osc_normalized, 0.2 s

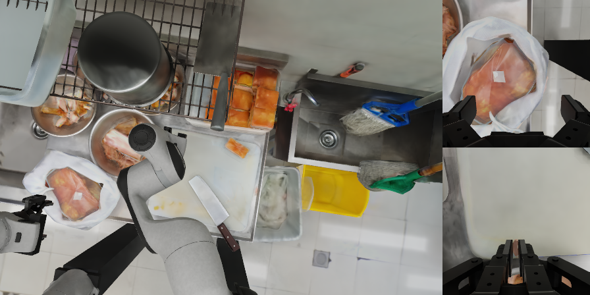R 592 24 116, 0 -1 -100, -100 6 0, 8. L 323 297 309, -4 -1 -100, -100 0 4, 85. Camera 562 -169 1118, 6 0 -100, 16 -99 1

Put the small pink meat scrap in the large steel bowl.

[-0.043, 0.105, 0.026, -0.004, 0.000, -0.055, 0.82, 0.000, 0.000, 0.000, 0.000, 0.000, 0.000, -1.00]
